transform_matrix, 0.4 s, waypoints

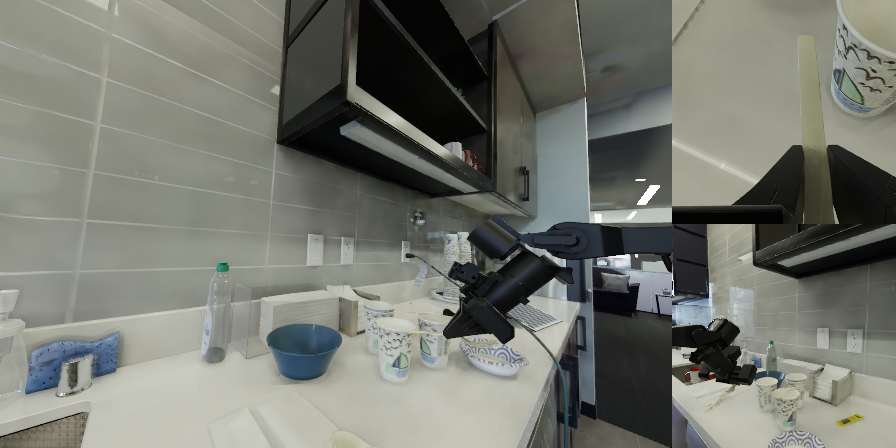R 410 93 139, 63 28 -73, 42 -91 0, 7. Camera 225 553 294, 75 -66 8, -66 -75 6
matrix: 0.659 0.415 0.627 0.410 0.302 -0.910 0.285 0.093 0.689 0.002 -0.725 0.139; gripper: 0.007

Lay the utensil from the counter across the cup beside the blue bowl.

matrix: 0.687 0.361 0.630 0.485 0.266 -0.933 0.244 0.084 0.676 0.000 -0.737 0.159; gripper: 0.000
